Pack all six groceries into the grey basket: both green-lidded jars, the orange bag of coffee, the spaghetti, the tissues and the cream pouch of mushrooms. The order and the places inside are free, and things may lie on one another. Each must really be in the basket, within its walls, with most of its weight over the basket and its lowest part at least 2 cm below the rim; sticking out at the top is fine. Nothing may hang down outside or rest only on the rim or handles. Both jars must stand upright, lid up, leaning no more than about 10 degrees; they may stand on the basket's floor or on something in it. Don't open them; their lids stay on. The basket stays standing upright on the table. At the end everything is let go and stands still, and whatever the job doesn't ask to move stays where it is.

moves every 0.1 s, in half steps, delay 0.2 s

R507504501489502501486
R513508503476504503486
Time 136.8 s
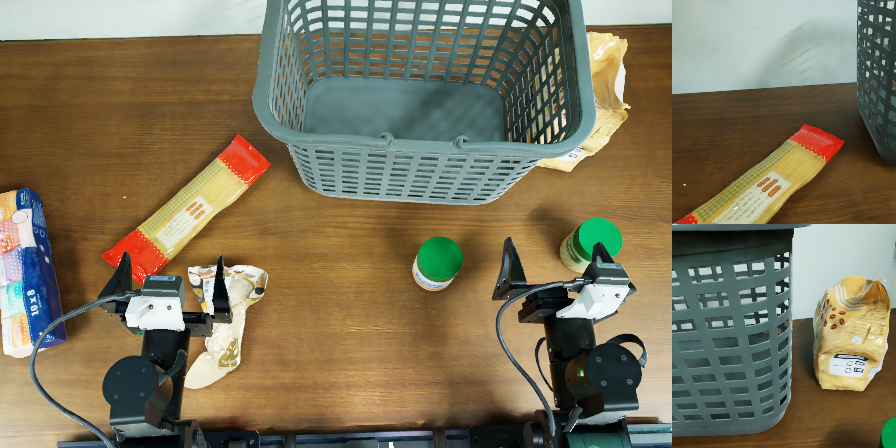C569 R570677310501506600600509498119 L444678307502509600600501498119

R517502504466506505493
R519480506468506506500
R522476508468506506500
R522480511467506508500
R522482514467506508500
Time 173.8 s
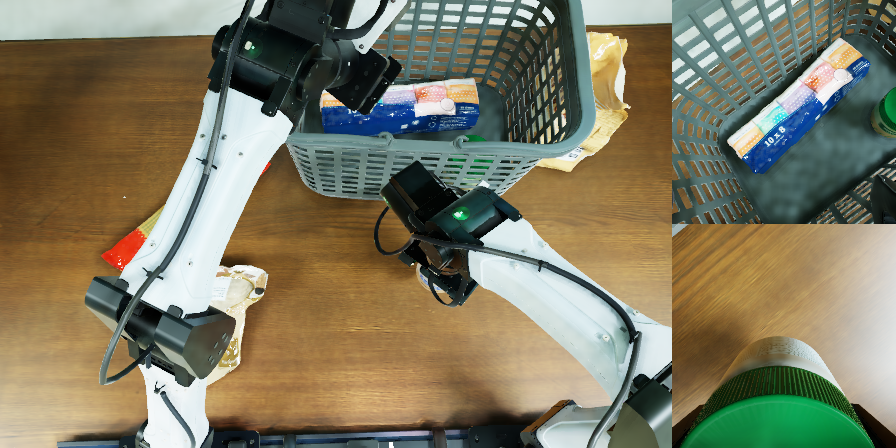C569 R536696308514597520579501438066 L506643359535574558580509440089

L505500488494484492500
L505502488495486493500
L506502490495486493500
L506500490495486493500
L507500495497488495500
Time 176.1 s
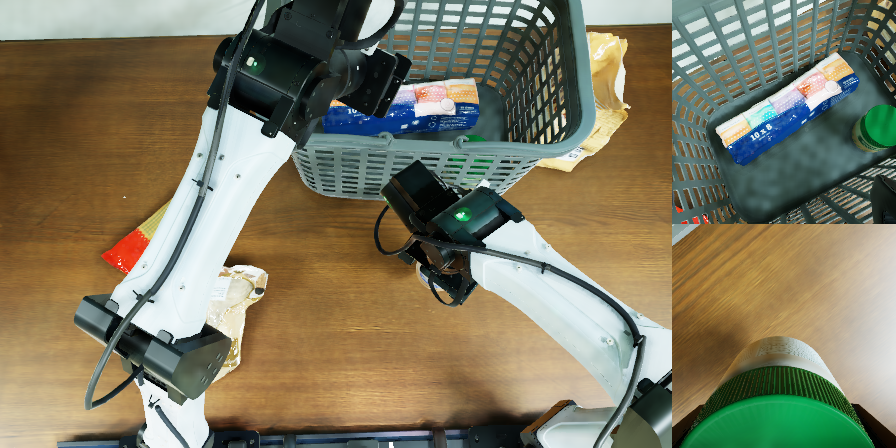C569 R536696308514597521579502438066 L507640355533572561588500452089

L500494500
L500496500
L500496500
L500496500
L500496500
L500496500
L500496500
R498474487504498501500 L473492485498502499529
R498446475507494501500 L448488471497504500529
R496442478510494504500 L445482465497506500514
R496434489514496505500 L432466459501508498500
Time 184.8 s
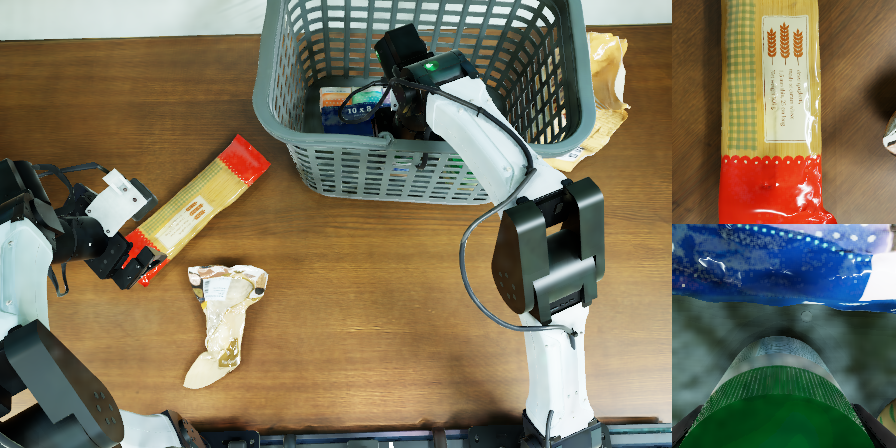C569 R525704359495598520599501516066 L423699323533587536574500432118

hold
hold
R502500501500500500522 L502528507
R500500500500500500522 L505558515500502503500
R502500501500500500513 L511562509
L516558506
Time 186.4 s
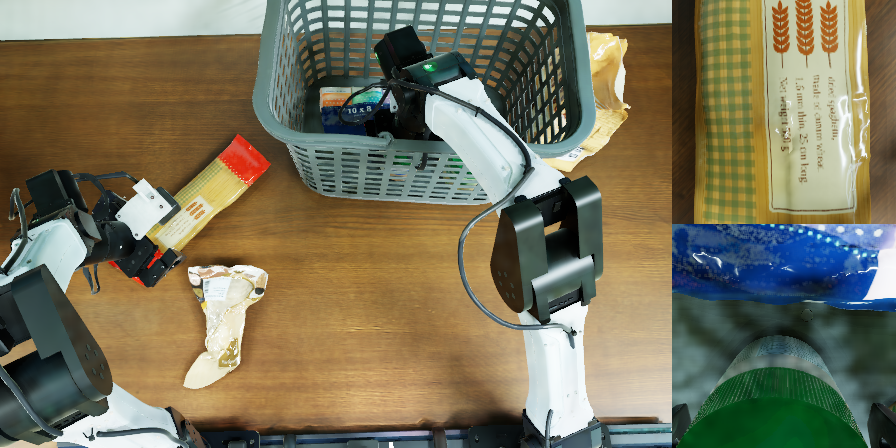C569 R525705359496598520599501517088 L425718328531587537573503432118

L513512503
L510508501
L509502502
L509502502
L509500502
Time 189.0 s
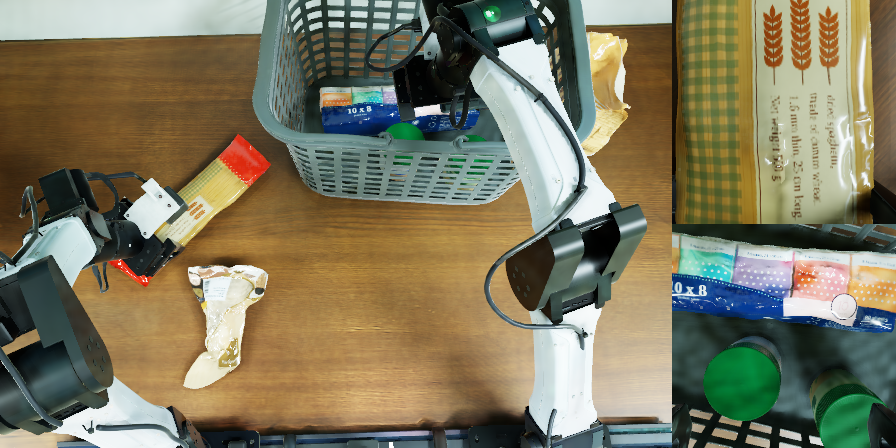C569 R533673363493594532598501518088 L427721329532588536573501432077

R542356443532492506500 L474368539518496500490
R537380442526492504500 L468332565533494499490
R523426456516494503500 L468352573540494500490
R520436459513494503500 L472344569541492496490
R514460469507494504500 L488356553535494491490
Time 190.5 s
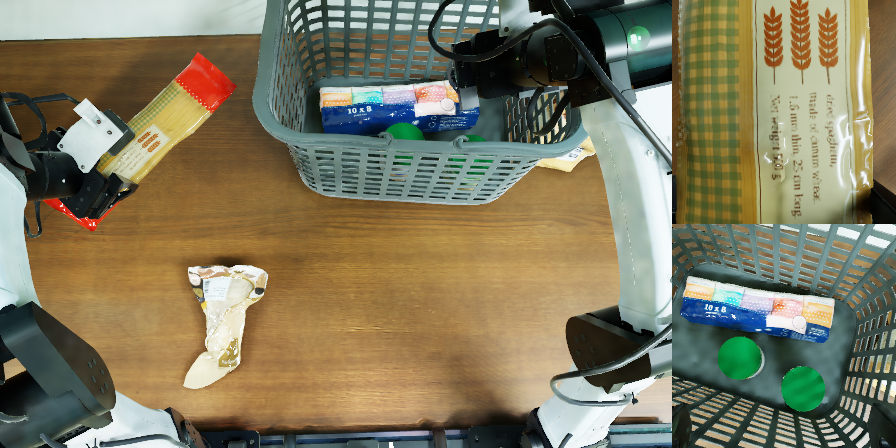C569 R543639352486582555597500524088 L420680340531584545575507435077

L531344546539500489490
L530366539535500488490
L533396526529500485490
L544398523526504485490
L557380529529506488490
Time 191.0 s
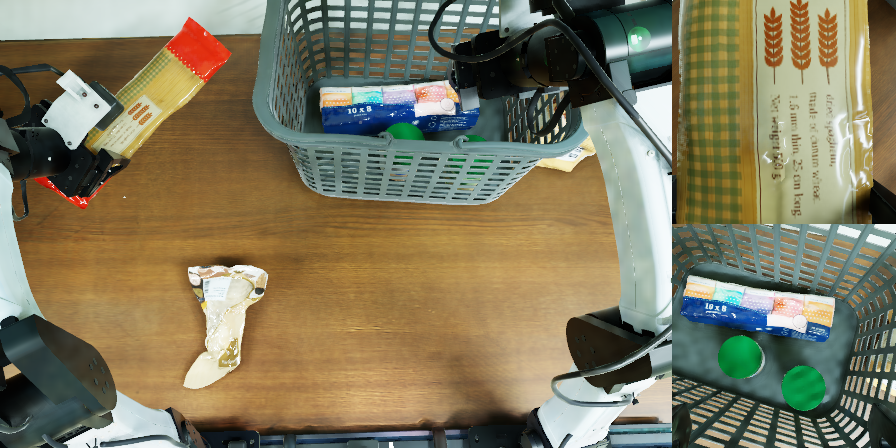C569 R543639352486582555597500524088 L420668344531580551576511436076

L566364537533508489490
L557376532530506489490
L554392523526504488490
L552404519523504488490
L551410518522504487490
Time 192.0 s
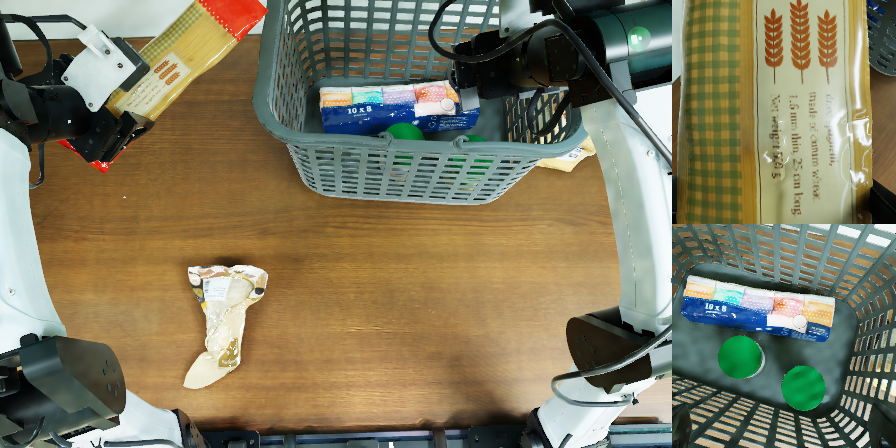C569 R543639352486582555597500524088 L433652349535575556571517432076

L529428515519502490490
L528430514519502490490
L525438511518502489490
L521442510516500490490
L516442509516500490490
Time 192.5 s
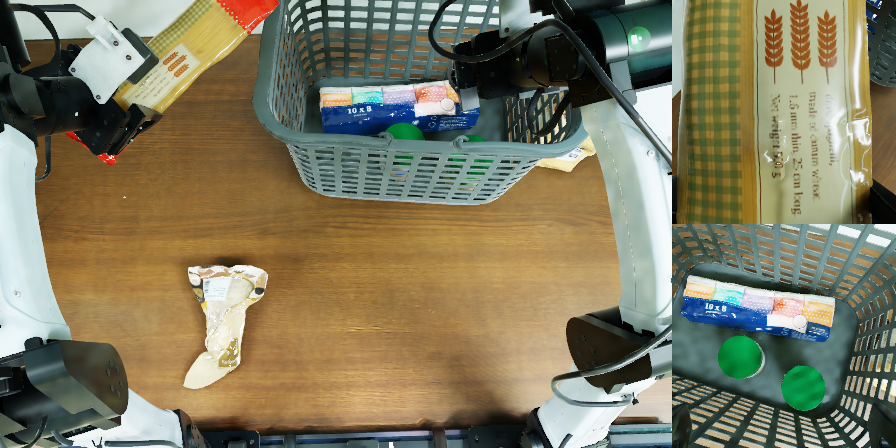C569 R543639352486582555597500524088 L437649350537574556570518431076

L516442509516500490490
L515442510516500490490
L516444509516500490490
L516452506514502491490
L514466502511502491490
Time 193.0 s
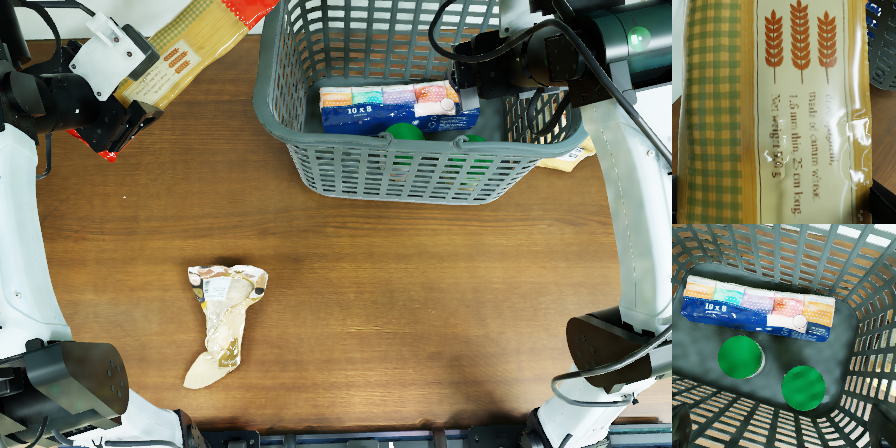C569 R543639352486582555597500524088 L437648351537573558571518432076

L510474501508502494490
L507482498505502497490
L503486497
L501488496
L498490496
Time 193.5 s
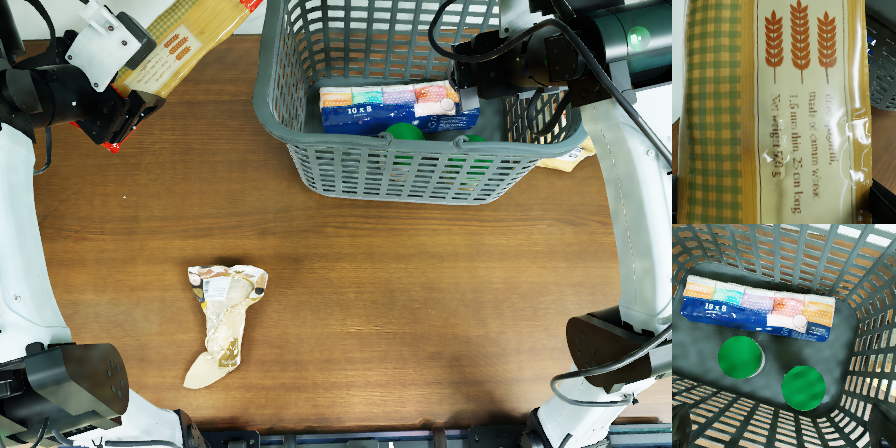C569 R543640352486582555597500524088 L439644352540569560571518432076

L498492496
L498492496
L498494496
L498494496
hold
hold
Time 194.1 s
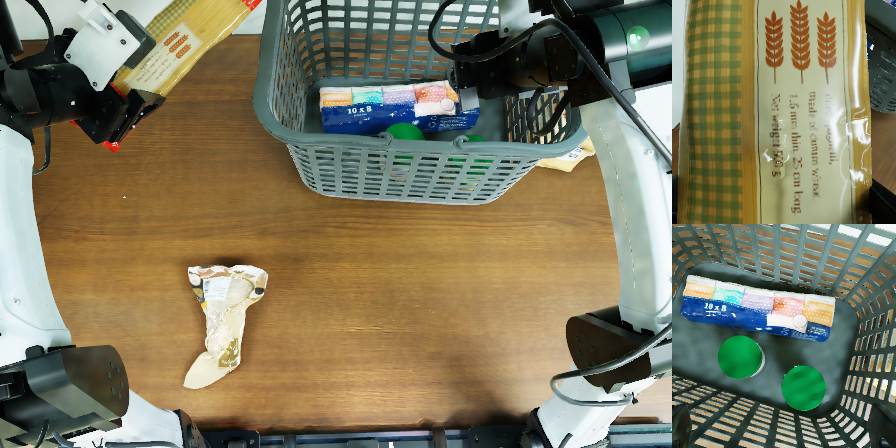C569 R543640352486582555597500524088 L439643352540568561571518432076

hold
hold
hold
hold
hold
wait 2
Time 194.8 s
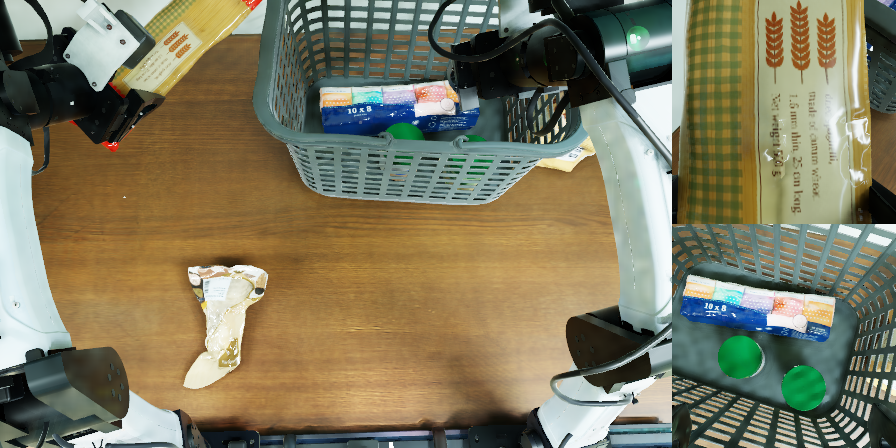C569 R543640352486582555597500524088 L439642352540568561571519432076

hold
R529496494504502501531 L523488507502504501490
R559490488509504502531 L548474515506508502490
R568486477509506502514 L554472518506508502490
R571464464517504504500 L565480520504508501490
R568460459522502506500 L565488522502506501490
R578466456520502507500 L570488526500506503490
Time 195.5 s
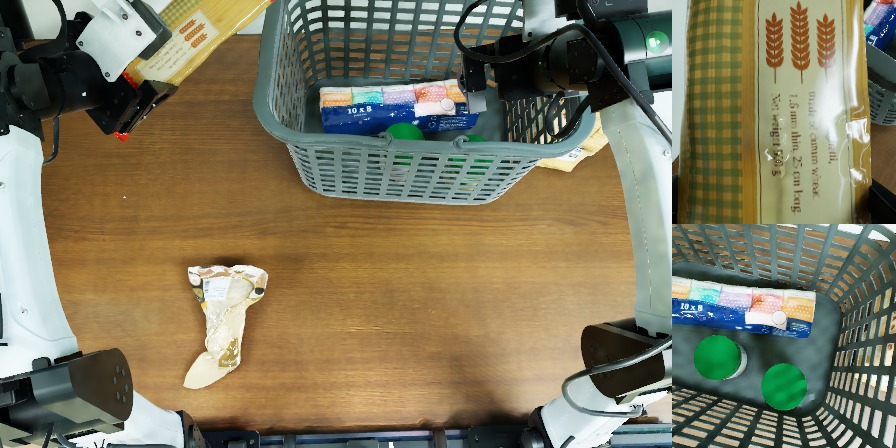C569 R552642353489582557598500519118 L446636353542566562566524429076

R553474464514500505500 L549498526
R549482466513500503500 L547510531496502502490
R554486465516500503500 L552522535495500503490
R571486458520502504500 L566520537495502503490
R551482462516500503500 L550520533495500503490
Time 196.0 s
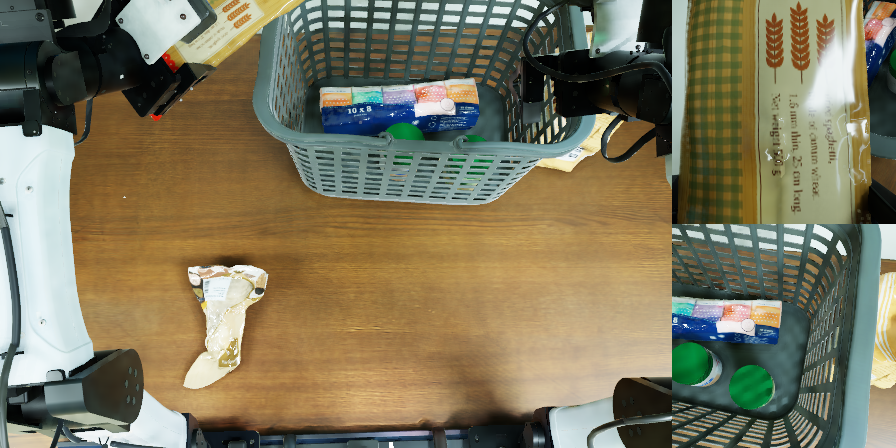C569 R566639348490575566599502514118 L460628354547562563560531426076

R544484462517498504500 L551516536497500503490
R550490464520498504500 L554518539499500504490
R567496457520502504500 L569520539498502506490
R540490463516498503500 L553524536
R536494465517498502500 L552526538498500506490
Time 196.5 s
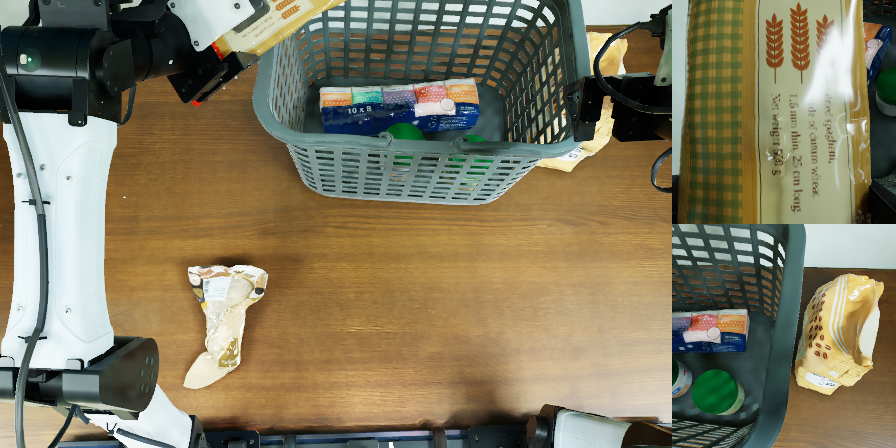C569 R580639344492567573600503508118 L471626356550561562554534423076

R543502466521498503500 L555530540499498507490
R560510459521502503500 L571532541499502507490
R535504466516498503500 L556534539498500506490
R526514473516498503500 L554538542499500507490
R531524474521498503500 L556542546502498507490
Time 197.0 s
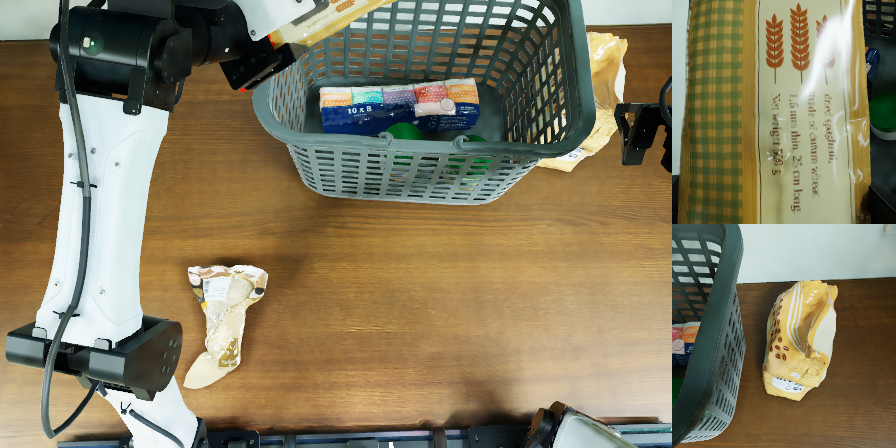C569 R596642338497558582600504501118 L487624358554560559546538420076

R545540467521504503500 L571546549503502508490
R524528473516500503500 L555546540499500507490
R507536482516498503500 L553558543498500509490
R504546490520500501500 L549564551501502508490
R508568488519502503500 L558570556504504511490
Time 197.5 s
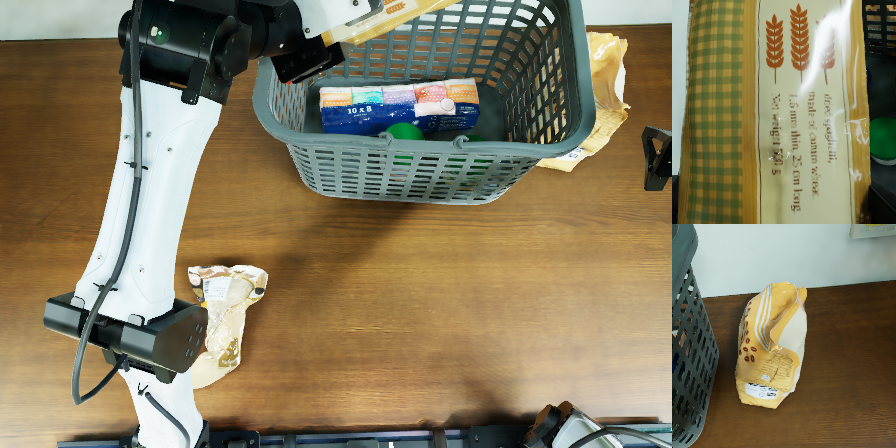C569 R607649335501547588600505497118 L500628362558559556539541417076

R502554486510502506500 L546564545501502511490
R490554494511504509500 L540574543499504513490
R482554503516504506500 L536578544499504513490
R478574504516506509500 L539586550501506514490
R479562500508506509500 L531580540499504513490
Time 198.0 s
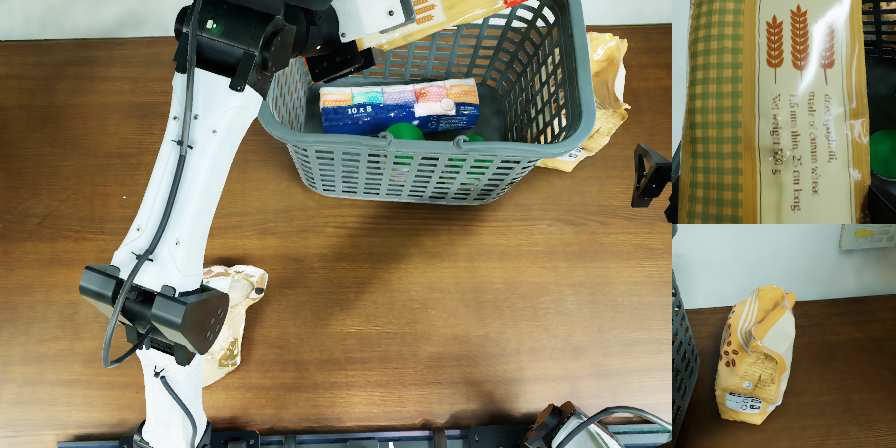C569 R610661335504535594600502495118 L509636367559561553532543415076

R475564505506508511500 L527590539498506514490
R471568512509510508500 L520596538497506516490
R464586514508510512500 L520616541493508518490
R467588508504512514500 L517638541489508519490
R469578505504514514500 L513640540489508519490
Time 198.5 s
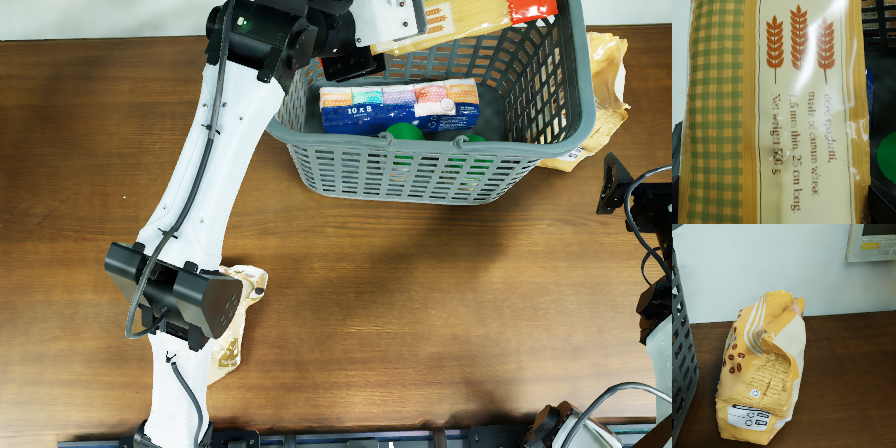C569 R605672338505522597600501494118 L514645371559563550525545414076

R472568505505514512500 L507630535490508518490
R484550500501514511500 L496628531487508518490
R497534495495512509500 L491634532486506517490
R504510493498508506500 L491634529486504517490
R504502495500506503500 L483622528487502515490
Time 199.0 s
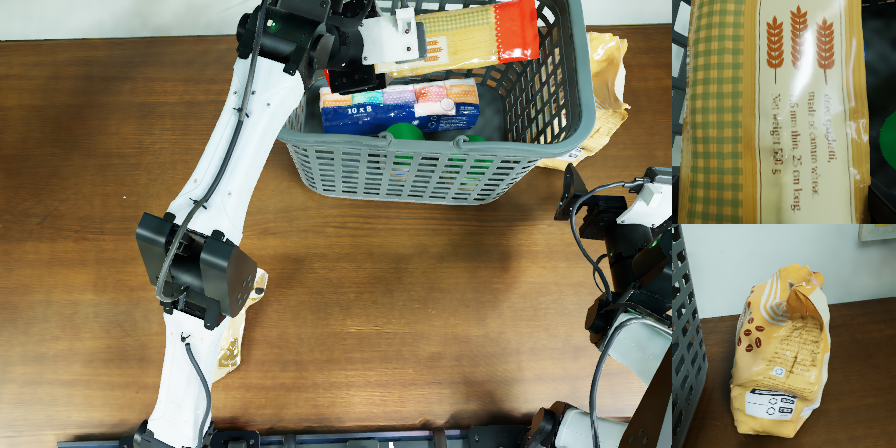C569 R598685340508518598599506490118 L516664376556571542514542411076

R500502497 L483610525488500514490
R498502496 L485602524489500512490
R498502496 L487590521491498511490
L489578519493498508490
R498496499 L490566518495498506490
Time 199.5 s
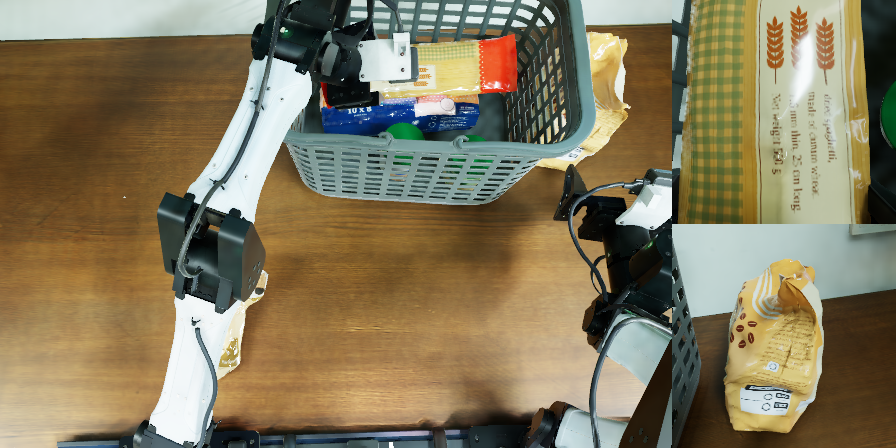C569 R599686340511519597599507487118 L515681379553577535508537407076

R498496499 L490564515492496506490
R498496499 L489572509489496506490
R497494500 L491574511489496506490
R499494502 L492568509491496508490
R500496500 L491566511492496506490
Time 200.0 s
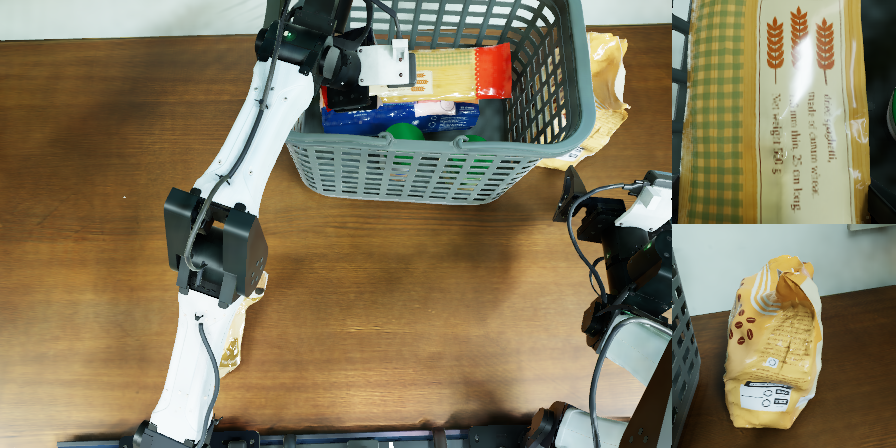C569 R599686339511520597599508487118 L515685380552578535507536407076

L491564511492496506490
L491556511492496506490
L491554508493496505490
L491548508495496506490
L490546505493496505490
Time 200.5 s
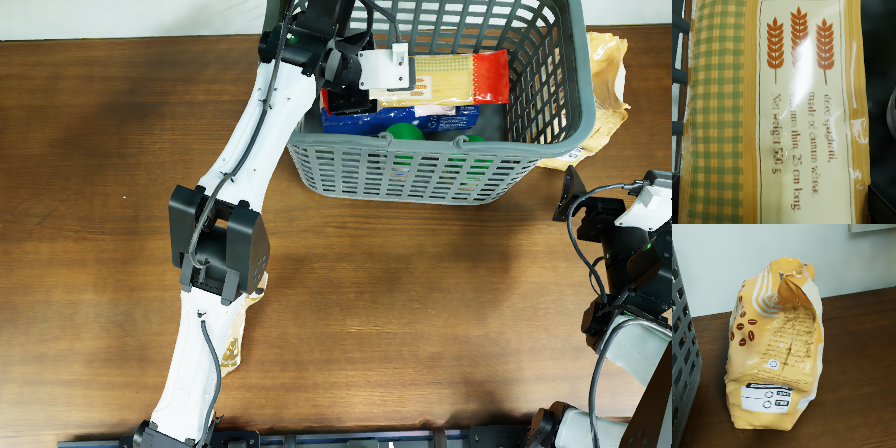C569 R598686339511519597599508487118 L515689381552579533507535407076

L489548504492496506490
L489548504492496506490
L489546504493496505490
L490536502495496506490
L493522502
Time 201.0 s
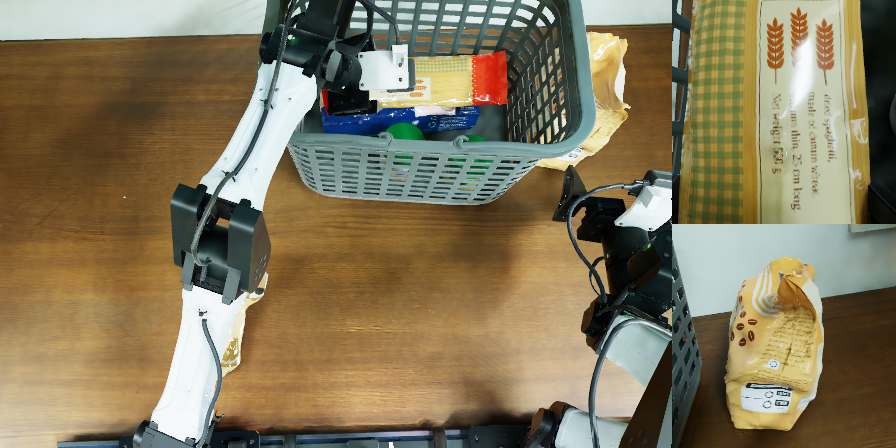C569 R598686339511519597599508487118 L515691381551579533507534406076

L497510500
L500504500
hold
hold
R499520523 L500500500498500499522
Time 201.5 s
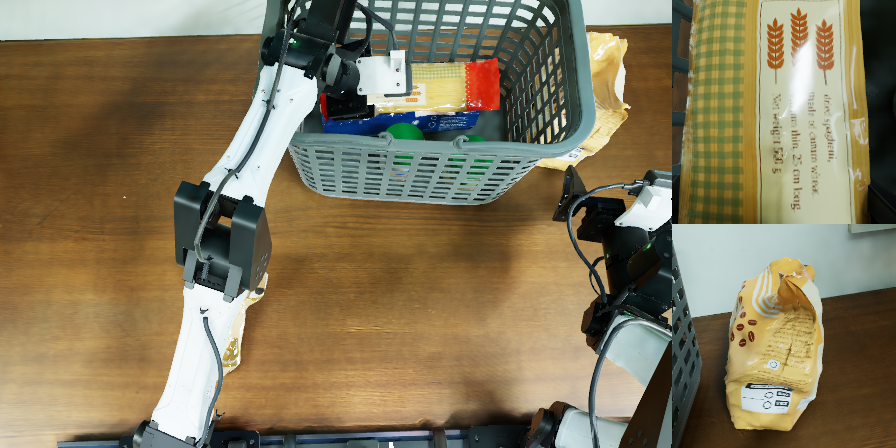C569 R598686339511519597599508487118 L513694382549581532507533406076

R497540543 L500500500498500499522
R497554540495500503500 L500500500500500500518
R502552552495502503500 L498512496
R506540566 L494518495
R505546573 L494518495
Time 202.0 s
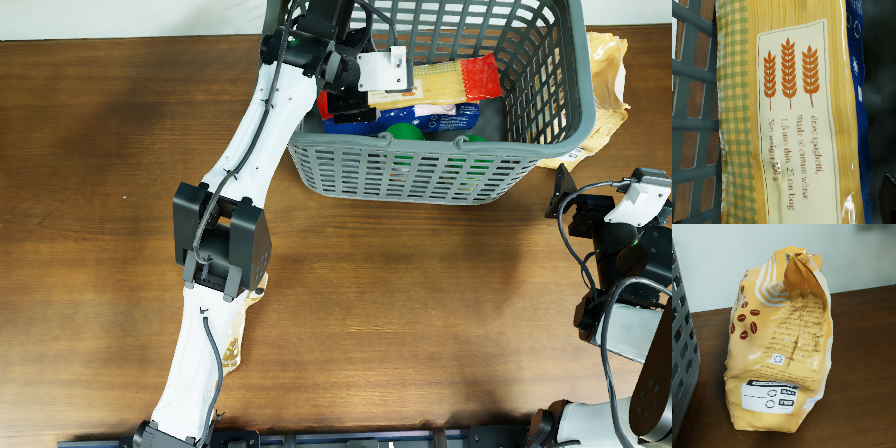C569 R598691344510518598599507488118 L514692382551579533507535406097

R508548576496506505500 L494516495
R508540582497506503500 L495512496
R509532574 L496508499
R510526567 L497506500
R510522559 L497502500
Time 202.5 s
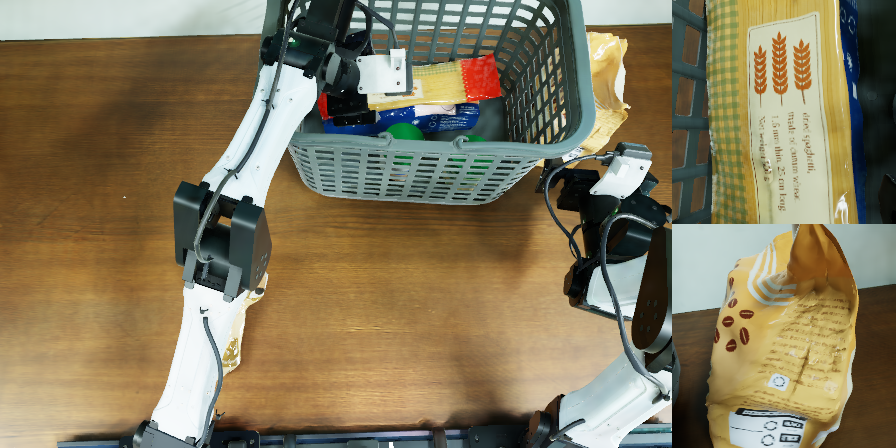C569 R598698356510519598599507488118 L514694382550580532507533406097

R508518555
R504524544
R504524538 L502496501
R504524532 L502496501
R502522528 L502496501
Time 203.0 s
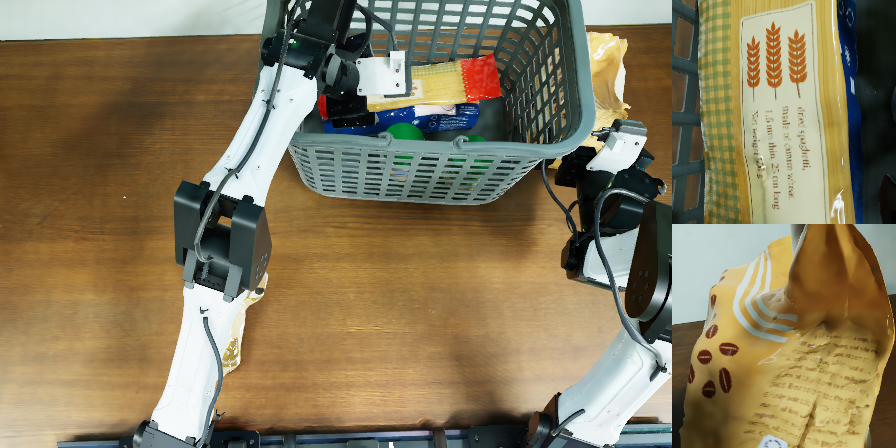C569 R600700368512517598599506487118 L513695382549581532507533406097

R500522527 L502496501
R500524527 L502496501
R500524527 L502496501
R500522524 L500496500
R498522517 L502496501
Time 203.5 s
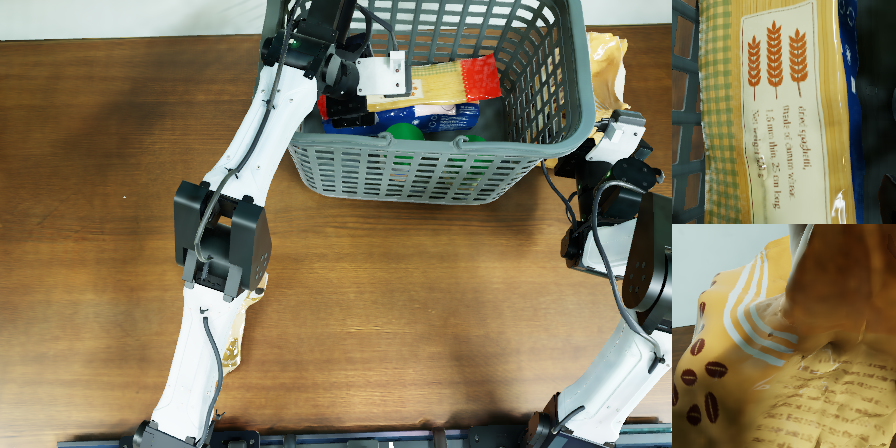C569 R601700372512517598599506487118 L513695382549581532507533406097

R497520513 L500496500
R498522511
R498522511
R498522511
R496522510
R498516506
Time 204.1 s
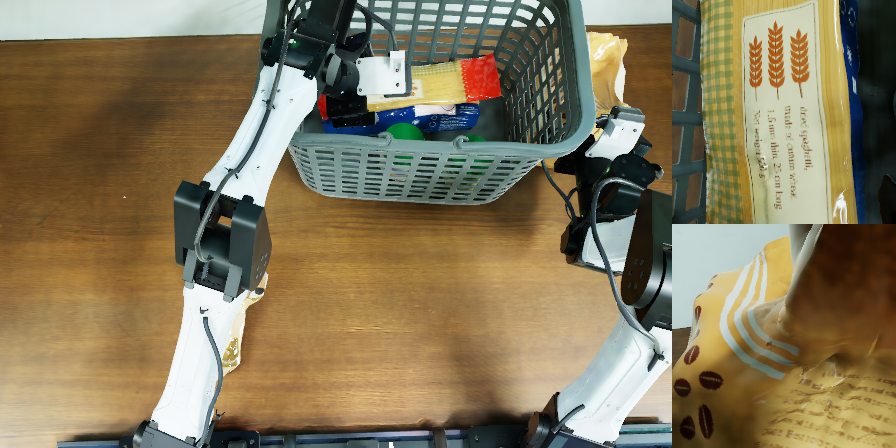C569 R601701374512517598599506487118 L513695382549581532507533406097

R499510504
R499508502
R499508502
R498504499
hold
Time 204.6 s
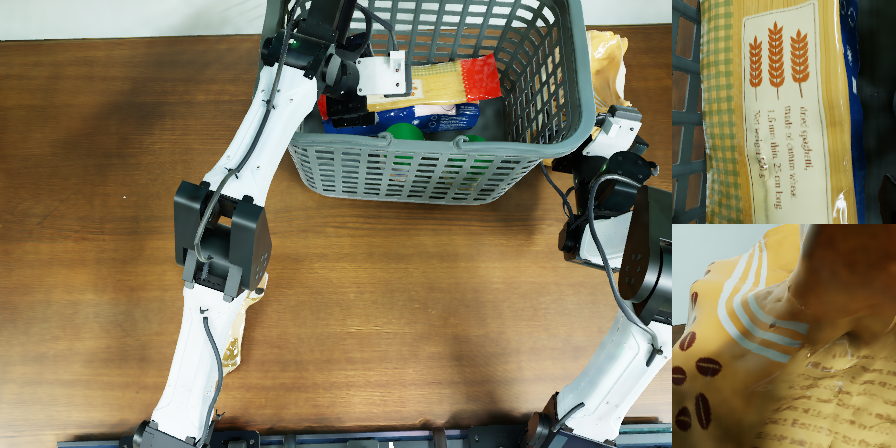C569 R601703375513519597599507486118 L513695382549581532507533406097

R500496500
R500496500
R500496500
R500496500
R500496500
R500496500
R500496500
R500496500
R500496500501500498492 L494470492501498498500
R500496500501500498492 L483442486505498497500
R500496500500500500484 L485442487505498497500
R503496500500500500484 L489430488507492495500
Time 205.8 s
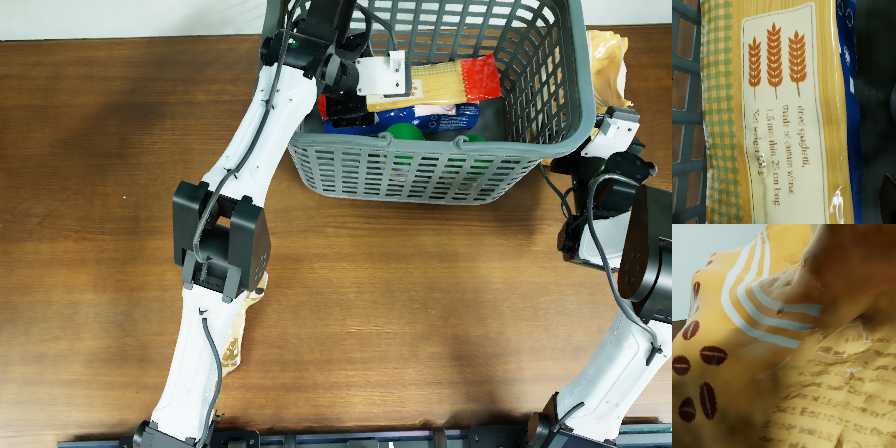C569 R600704375512520597599507486113 L513693381549581532507533406097

R503496500500500500484 L492432485504488495500
R503496500500500500484 L495436482500482494500
R501496498500500500492 L490428481497474492500
R500496500500500500492 L487428478491466489500
R500496500500500500492 L490440478489466488500
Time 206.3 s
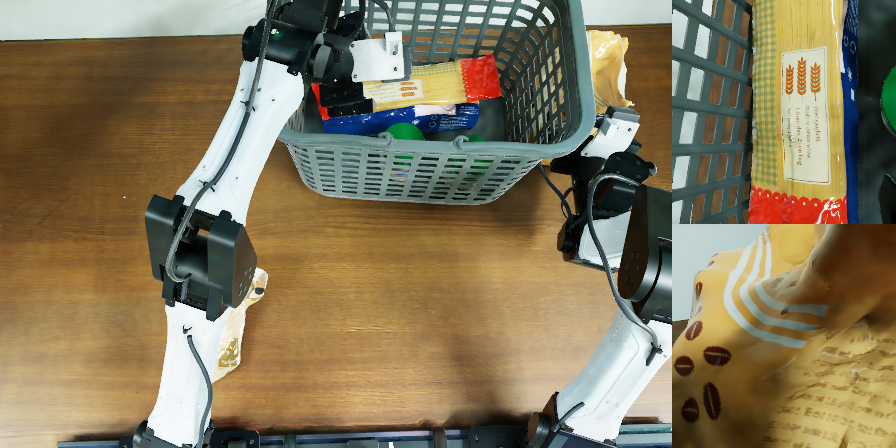C569 R600704375512520597599507486103 L511676378551577540513538409097

R503496500 L494442479486460485500
R500494500 L497442479485456484500
R500494500 L498442475483452480500
R500494500 L498432475486448477500
R504472495 L495428466486446477500
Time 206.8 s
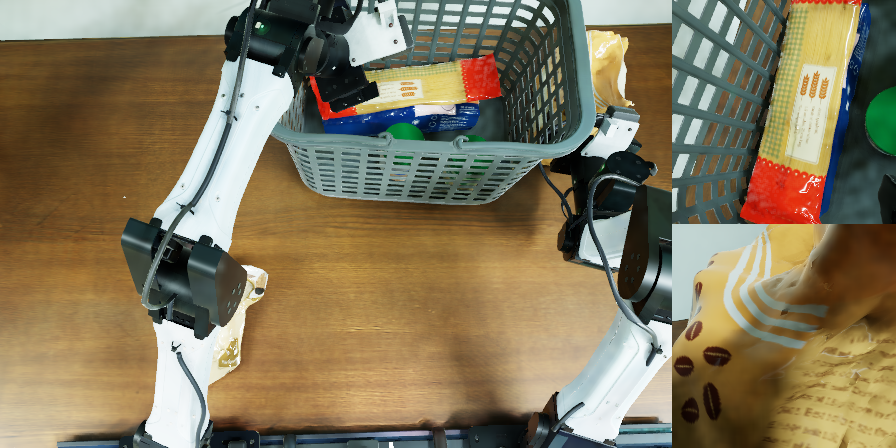C569 R600704375512520597599507486103 L509663373547575546536531412097

R507448492 L494436461483446477500
R516424490 L496452462484448478500
R528404490508498497490 L495464466485452481500
R535394491512498495490 L494476471486458485500
R538388493514498493490 L494486471485460487500
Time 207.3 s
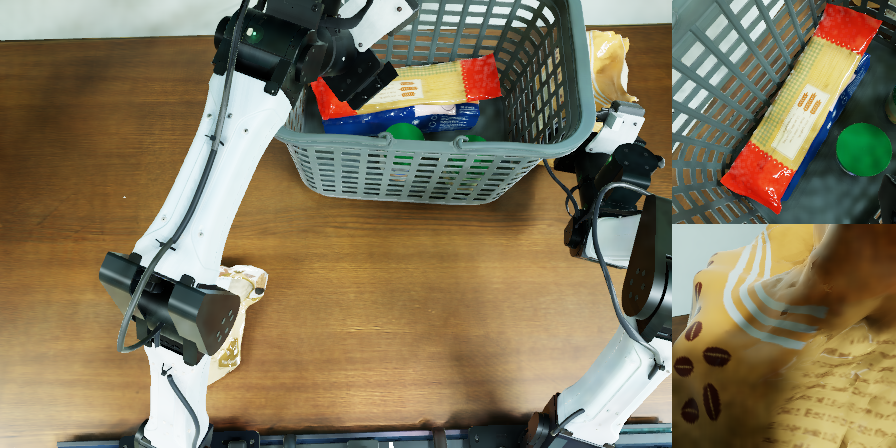C569 R601700373512526596599509485103 L508648366543572554564518425097

R538386499514496493490 L494490471486462488500
R540376503515494492490 L494490468486464488500
R529390509518494492490 L494496479489472491500
R523384510519494490490 L495498482491474492500
R519386506515492492490 L495502482490474494500
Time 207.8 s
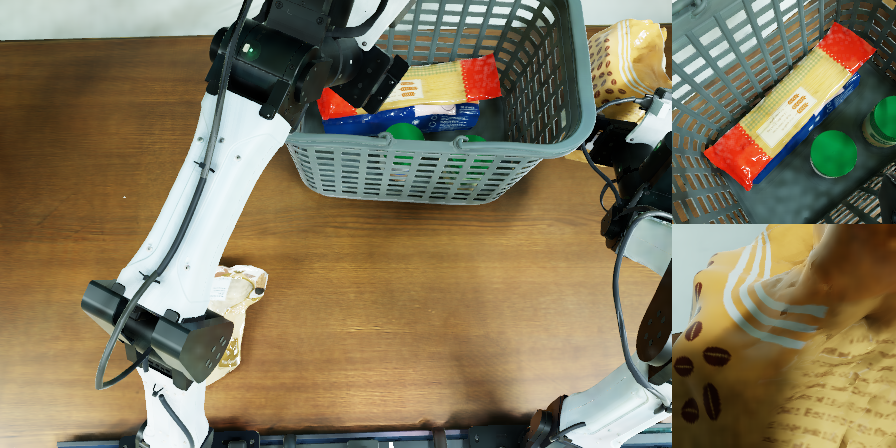C569 R609688369513528595598510483103 L508641359539571559579507439097

R526374501514494491490 L496502478490474494500
R523384504518494489490 L498504485491480495500
R516374506519494487490 L498506493494486498500
R509376502515494489490 L498512499494490500500
R508368499514494491490 L500516500495494503500
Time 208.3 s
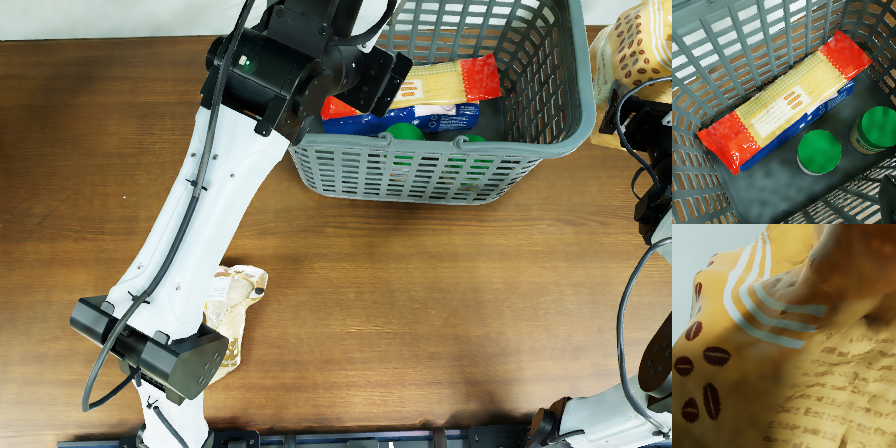C569 R614676369512527595598511484103 L507638355536570561585501448097

R510378504518496489490 L502516501496494505500
R506372502519496487490 L503514503497496503500
R498376499515496489490 L503512503
R495366496514496491490 L502512504
R498378499518496489490 L502512504
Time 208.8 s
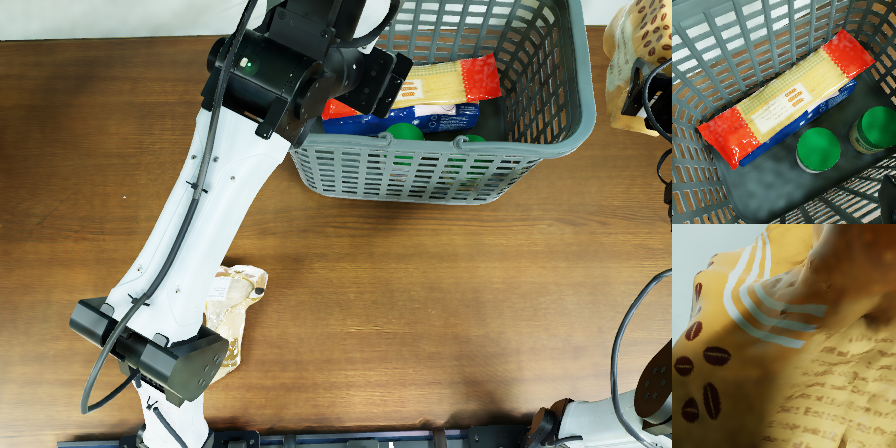C569 R615662368511529595598511486103 L507638354535571561587500451097

R491372498519496487490 L502512504
R483376496515496489490 L503512503
R480376496514496491490 L503512503
R486382498516496488490 L502510504
R477390499516496488490 L502510504
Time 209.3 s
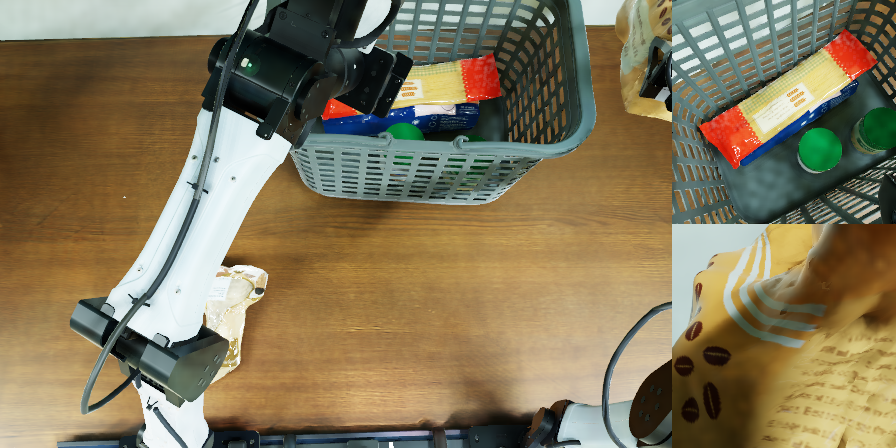C569 R614648366510530595598511486103 L506638355534571562588500452097

R472406499514496491490 L502510504
R469414499512498492490 L503508503
R474416499514498491490 L502504501
R481418497514500491490
R486422498514500491490
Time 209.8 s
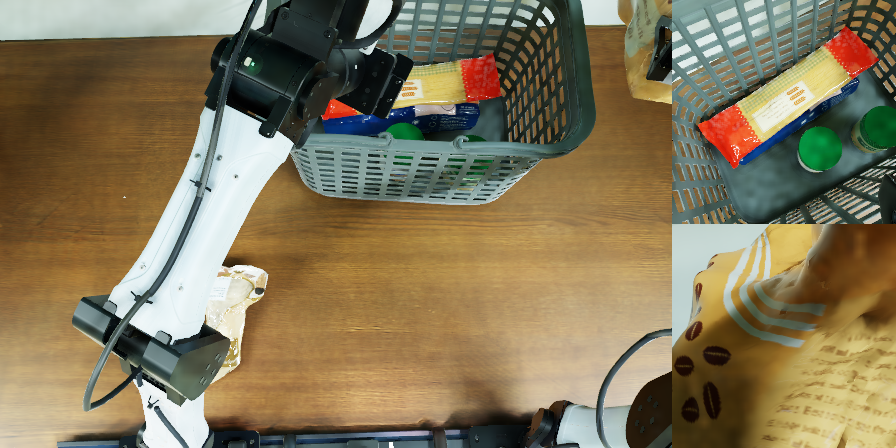C569 R610638366508530595599511488103 L507639355534572561588500452097

R486426498514500491490
R486430498514500491490
R486430498514500491490
R487430497515500492490
R489432498515500492490
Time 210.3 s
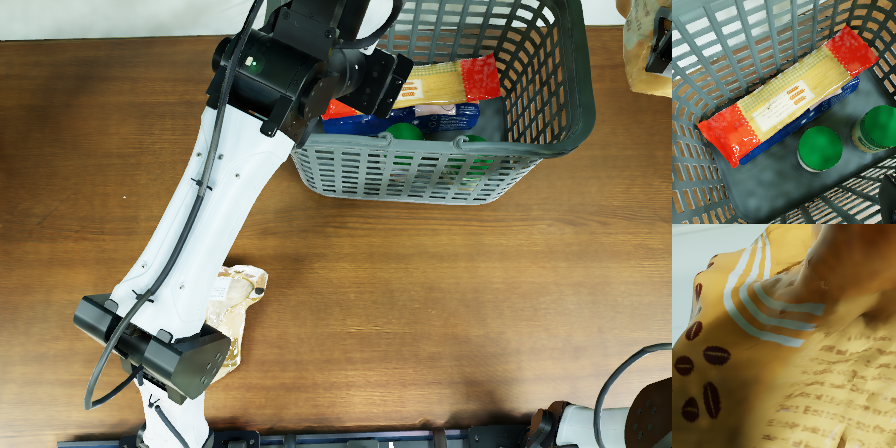C569 R607634365508531595599510488103 L507639355534572561588500452097

R491438498515500492490
R494442500515500492490
R496446499514500493490
R494446500514500493490
R496446499514500493490
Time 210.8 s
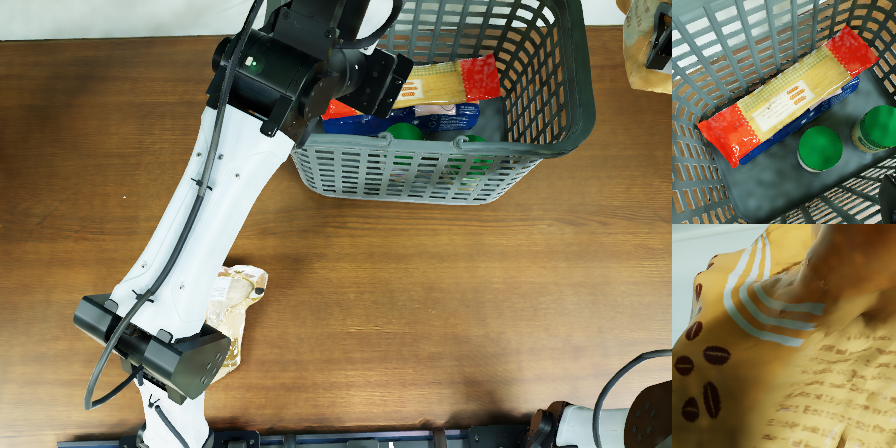C569 R606632365508530595599510488103 L507639355534572561588500452097

R496454499511500494490
R496466499510500495490
R499484502
hold
R502506501
